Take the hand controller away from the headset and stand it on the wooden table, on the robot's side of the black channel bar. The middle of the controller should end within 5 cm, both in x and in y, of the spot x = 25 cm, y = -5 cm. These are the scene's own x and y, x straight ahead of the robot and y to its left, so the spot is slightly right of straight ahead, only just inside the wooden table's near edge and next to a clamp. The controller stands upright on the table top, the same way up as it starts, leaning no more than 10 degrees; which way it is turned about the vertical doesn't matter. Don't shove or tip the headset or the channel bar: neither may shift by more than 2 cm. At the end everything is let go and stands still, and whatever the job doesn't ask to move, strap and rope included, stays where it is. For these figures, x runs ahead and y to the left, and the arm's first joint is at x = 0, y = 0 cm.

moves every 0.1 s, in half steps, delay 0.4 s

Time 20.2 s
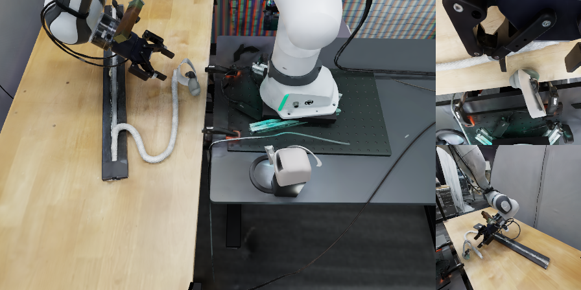C563 R462696411583553483479500402080e481568406

hold
hold
hold
hold
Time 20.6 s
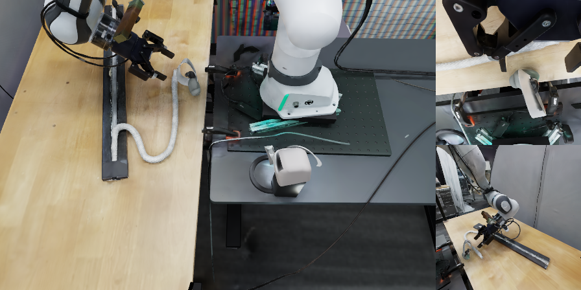C563 R462696411583553483479500402080e481568405

hold
hold
hold
hold
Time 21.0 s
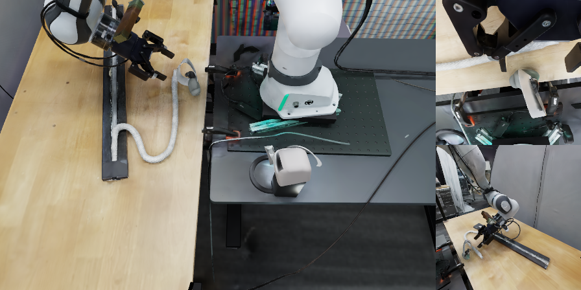C563 R462695411583553483479500402080e481568405

done
